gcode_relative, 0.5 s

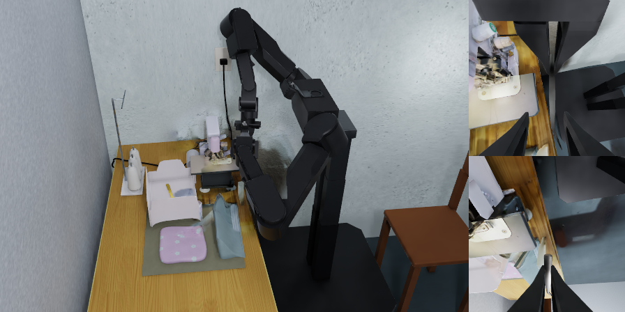R 243 -23 186, 6 34 -94, -99 17 0, 6. L 261 45 189, -10 -70 -71, -99 15 -1, 39. Camera 444 1510 1188, -8 -82 -56, -100 10 0

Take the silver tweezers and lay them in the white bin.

T1 G91 G1 X0.8 Y0.6 Z-0.1 A0.0 B-0.1 C-0.1 S0.0
T2 G91 G1 X-1.4 Y-7.2 Z-6.5 A0.0 B0.0 C0.0 S40.4
